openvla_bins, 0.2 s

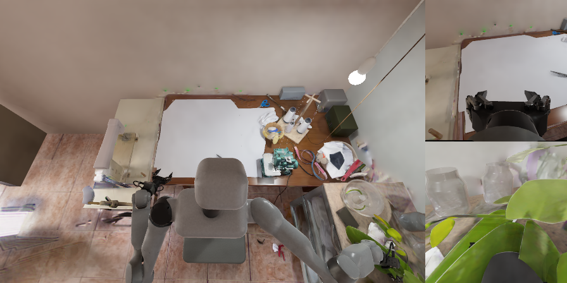R 1008 699 998, 80 52 29, -38 82 -42, 69. L -318 204 1289, 26 -43 86, 96 23 -17, 89. Camera 1427, -2 -47 -88

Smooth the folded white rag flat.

128 128 128 129 127 128 179 128 128 128 128 128 128 255
